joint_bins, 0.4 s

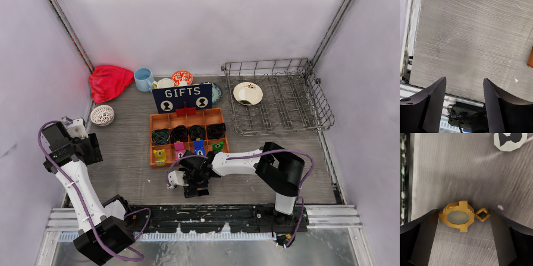R joints 65 105 59 -26 -14 -37, 125 28 17, -10 39 -91, 97 25 0, 69. L joints 34 53 55 -59 10 16, 184 406 195, 55 16 -82, 27 -96 -1, 48. Camera -167 -5 978, 50 1 -87, -1 -100 -2

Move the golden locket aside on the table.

124 113 130 113 130 135 82 128 128 128 128 128 128 145
